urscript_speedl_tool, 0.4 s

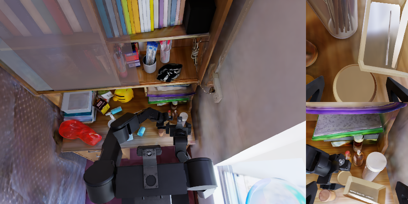R 125 1106 378, 1 59 81, 100 -1 -1, 99. L 80 1353 459, 61 79 -10, -16 0 -99, 77. Camera 1391, -2 90 43, 100 2 0

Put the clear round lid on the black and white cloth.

speedl(in_tool([0.000, 0.000, 0.000, 0.00, 0.00, 0.00]), a=5) # right
rq_move(0) # right
speedl(in_tool([0.000, 0.002, 0.000, 0.00, 0.01, 0.00]), a=5) # left
rq_move(59) # left
